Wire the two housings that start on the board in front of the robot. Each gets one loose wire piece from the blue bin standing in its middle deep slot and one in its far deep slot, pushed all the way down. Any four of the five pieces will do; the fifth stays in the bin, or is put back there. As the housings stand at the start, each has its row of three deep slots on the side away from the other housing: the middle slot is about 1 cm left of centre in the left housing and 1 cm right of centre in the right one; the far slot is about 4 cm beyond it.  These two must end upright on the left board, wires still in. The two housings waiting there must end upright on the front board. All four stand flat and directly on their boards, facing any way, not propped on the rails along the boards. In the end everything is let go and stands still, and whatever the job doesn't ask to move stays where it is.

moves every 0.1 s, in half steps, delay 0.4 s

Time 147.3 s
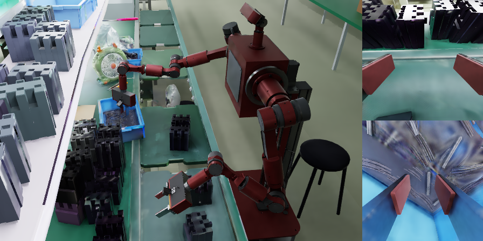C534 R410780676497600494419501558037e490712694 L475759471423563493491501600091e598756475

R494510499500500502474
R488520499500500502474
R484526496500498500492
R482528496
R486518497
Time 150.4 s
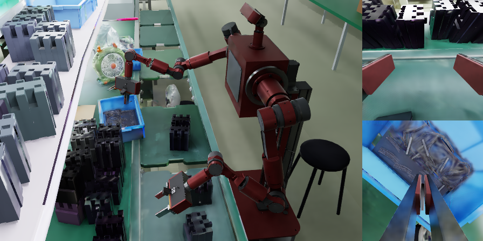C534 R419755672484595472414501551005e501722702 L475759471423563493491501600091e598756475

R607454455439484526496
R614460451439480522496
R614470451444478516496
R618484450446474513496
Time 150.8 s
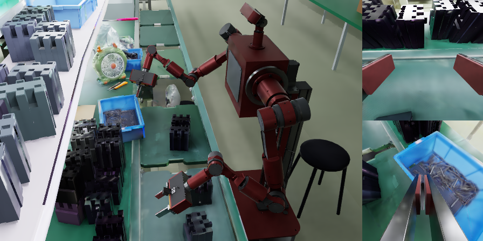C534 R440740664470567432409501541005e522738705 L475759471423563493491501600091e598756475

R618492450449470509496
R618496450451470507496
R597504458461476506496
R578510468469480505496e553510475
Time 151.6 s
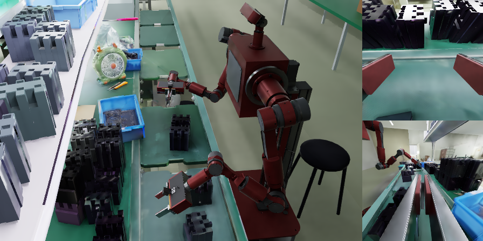C534 R486734644496498400400500504004e557754688 L475759471423563493491501600091e598756475

R502506500
hold
hold
hold
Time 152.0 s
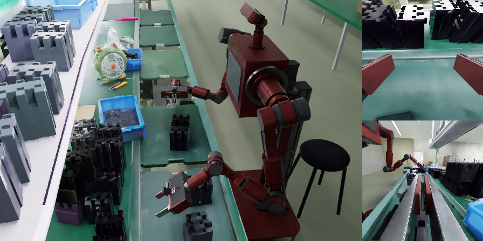C534 R490737643499493400400499501005e561754687 L475759471423563493491501600091e598756475

R500512498
R500522496502500498496
R499532494504500498496
R499540494504500500496
R500536496
R500532496502500500496
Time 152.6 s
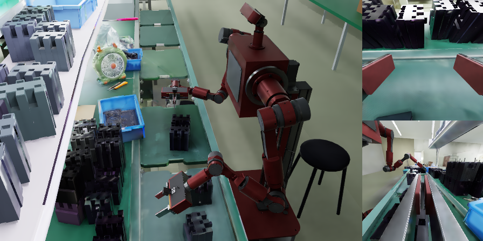C534 R490740643499494400400500501005e562755687 L475759471423563493491501600091e598756475

R500526498
R500522500
R500524500
R500524500
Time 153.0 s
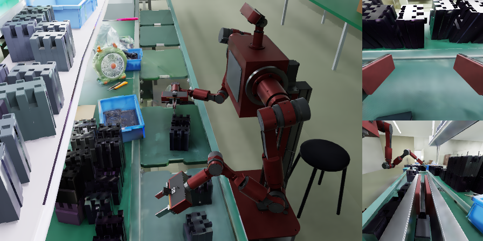C534 R490747641499496400400499501005e563755688 L475759471423563493491501600091e598756475

R500524500
R500526500
R500522500
R500516502
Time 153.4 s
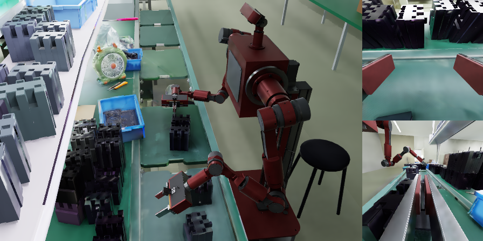C534 R490752641499496400400499501005e563755688 L475759471423563493491501600091e598756475

R500508502
hold
hold
hold
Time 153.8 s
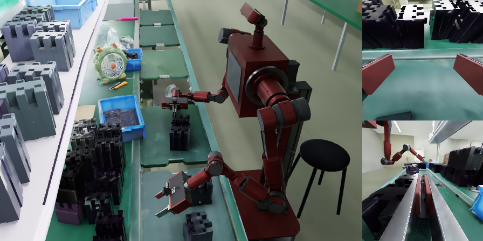C534 R490757641499496400400499501005e564755689 L475759471423563493491501600091e598756475

R500500500500500500514
R500500500500500500512
hold
hold
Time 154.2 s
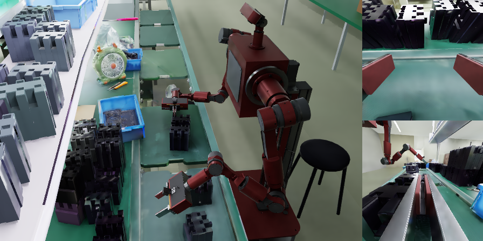C534 R490757642499496400400499501005e564755689 L475759471423563493491501600091e598756475

hold
hold
R500494502
R499486506
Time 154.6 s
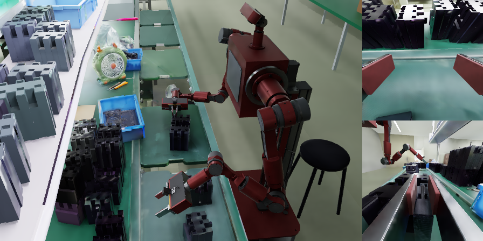C534 R490757642499496400400499501017e564755689 L475759471423563493491501600091e598756475

R491478509506502499500
R481470510512506497500
R461472508525514495517
R443474506535520492517
R421482502547528489500
R407490500556532488500
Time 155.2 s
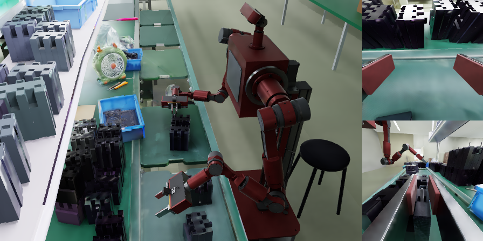C534 R489753643497501400400501503017e563755690 L475759471423563493491501600091e598756475

R403494500560532488500
R402494498560532486500
R396498499558534484500
R393504501556534480500
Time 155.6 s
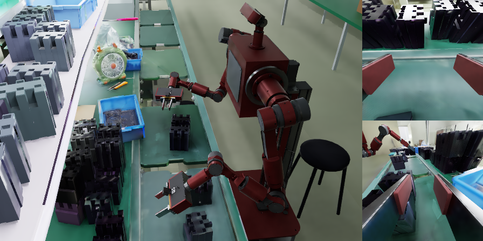C534 R473750644480535408403507524033e555753691 L475759471423563493491501600091e598756475

R389510501553532473500
R384516498552532467500
R386522496548532467500
R388524496544530466500e373392449
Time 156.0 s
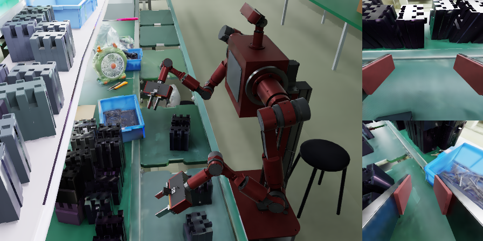C534 R451751644468573440414504550033e533746690 L475759471423563493491501600091e598756475

R408540498535526471500e402404452
R420544498528520481500
R442558496515510488500
R458568494507504493500
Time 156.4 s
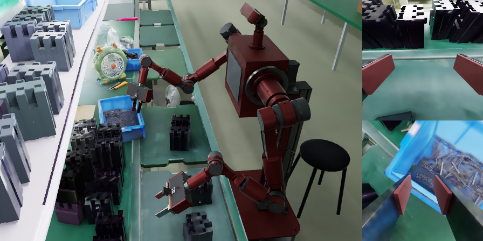C534 R427757644482596477429504571033e507730681 L475759471423563493491501600091e598756475

R470566497
R480562496
R486542497
R494528499
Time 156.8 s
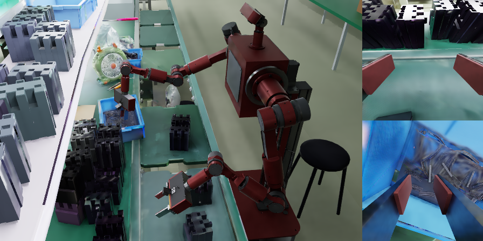C534 R414770642491599491437501577033e494716674 L475759471423563493491501600091e598756475

R496512500
hold
hold
hold
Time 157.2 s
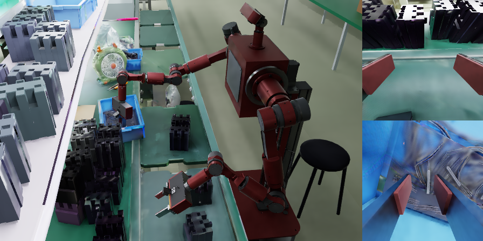C534 R411780643491599492437501578033e492713672 L475759471423563493491501600091e598756475

R492510499500500502478
R486518501500500500478
R484524500500500500493
R480526500
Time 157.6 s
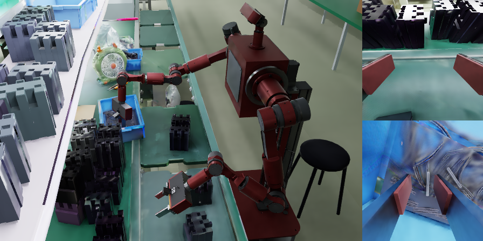C534 R411780643491599492437501578033e492712672 L475759471423563493491501600091e598756475

R488518499
R492510499
R496506500
R500500498
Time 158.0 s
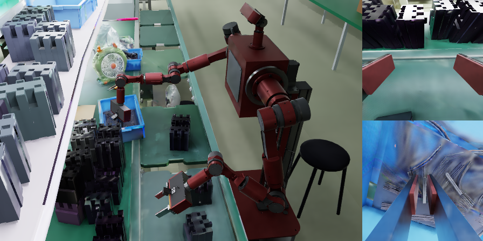C534 R407785643490599492437500578012e490710671 L475759471423563493491501600091e598756475

hold
hold
hold
hold
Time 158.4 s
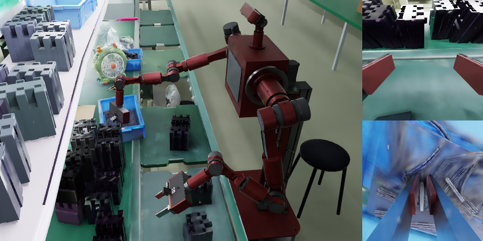C534 R406787643490599492437500578012e489708671 L475759471423563493491501600091e598756475

R500500500500500500488
R500500500500500500488
hold
hold
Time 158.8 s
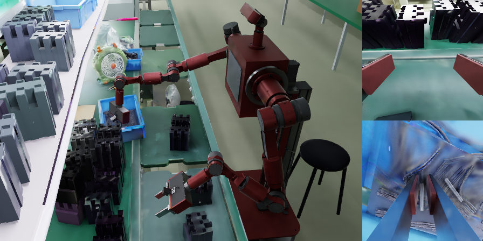C534 R406786643490599492437500578012e489708671 L475759471423563493491501600091e598756475

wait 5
R502490500
R502478500
R510452503498498502496
R518430502495496506496
R532412503491494509496
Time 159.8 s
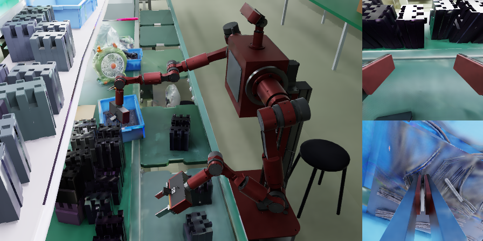C534 R406785642490599492437500577004e489709671 L475759471423563493491501600091e598756475

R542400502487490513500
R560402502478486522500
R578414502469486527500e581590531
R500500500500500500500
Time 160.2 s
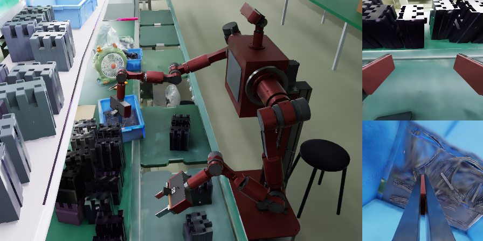C534 R410770642486598488434500575000e494716674 L475759471423563493491501600091e598756475

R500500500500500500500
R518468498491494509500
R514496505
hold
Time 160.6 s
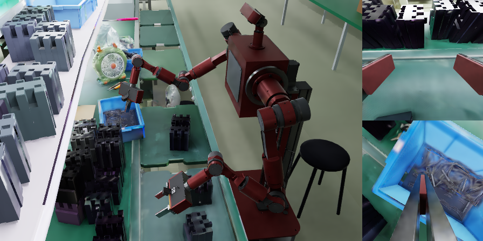C534 R418759643479595477430502572000e503727679 L475759471423563493491501600091e598756475

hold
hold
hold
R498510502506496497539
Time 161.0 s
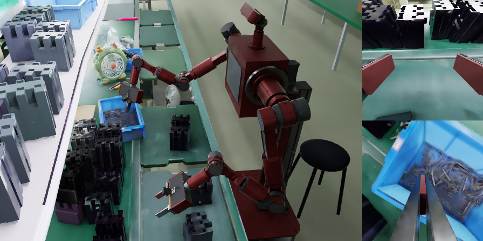C534 R421755643476593472428502570000e503727679 L475759471423563493491501600091e598756475

R496520504511490493539
R489536505515484490518
R483550506522478486500
R479562506524478486500
R476572503522480486500
R480566502513486489500
